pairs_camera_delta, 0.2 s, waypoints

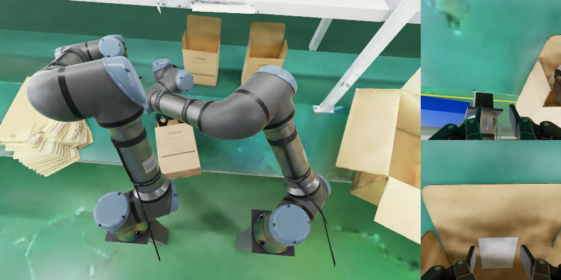R -169 -46 1078, 8 82 56, 98 -17 11, 63. L -345 -103 996, 12 94 31, 98 -16 11, 40. Camera 955, 2 -47 -88

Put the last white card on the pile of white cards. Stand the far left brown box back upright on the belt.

R: position x=-1 y=-6 z=-1 rotation rx=+0.0 ry=+0.0 rz=+0.2 grip=+1 | L: position x=+0 y=+0 z=+0 rotation rx=-0.1 ry=+0.0 rz=+0.0 grip=+1
